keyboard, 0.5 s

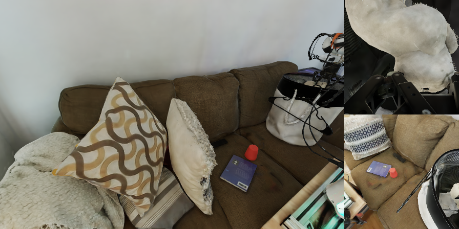R 991 442 991, -4 100 -7, 69 -2 -73, 50. Camera 881, 3 58 81, 100 -6 0

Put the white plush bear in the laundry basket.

> a8 f110 s14 k3 j2 x40
